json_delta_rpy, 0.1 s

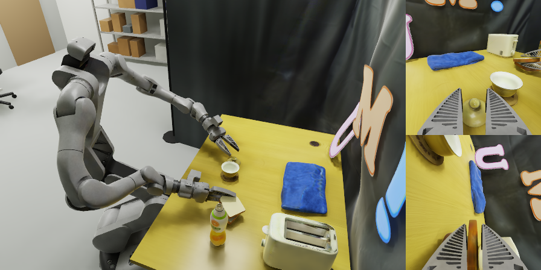R 438 -216 67, 96 1 -27, 27 -21 94, 32. L 478 111 72, 59 -72 -36, -77 -64 1, 54. Base. Camera 310 -1022 954, 0 83 -56, 100 0 0

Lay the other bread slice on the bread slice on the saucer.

{"right": {"position": {"x": -9.2, "y": 0.9, "z": -0.1}, "rotation": {"roll": 0.1, "pitch": -0.1, "yaw": -0.1}, "grip": 0.29}, "left": {"position": {"x": -1.7, "y": 3.3, "z": 8.0}, "rotation": {"roll": -0.1, "pitch": -0.2, "yaw": 0.0}, "grip": 0.46}}
